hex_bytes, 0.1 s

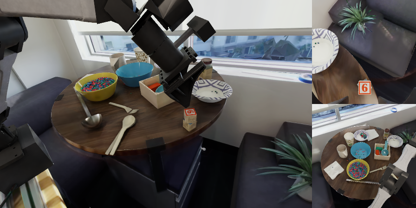R 50 226 337, 63 78 2, 4 0 -100, 55. Camera 335, -6 58 81, 100 10 0

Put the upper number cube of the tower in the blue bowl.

7F38028107F97FA7FC3F7
